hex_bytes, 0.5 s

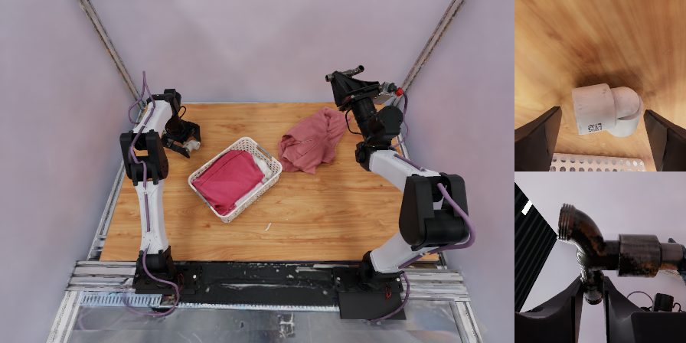R 214 476 584, -32 -38 87, -11 93 36, 19. L -281 831 611, 0 100 8, 41 -7 91, 81. Camera 855, -1 86 51, 100 2 0

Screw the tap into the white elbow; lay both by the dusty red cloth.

7FA7FD805800800800FFF7F97F587280080080020F
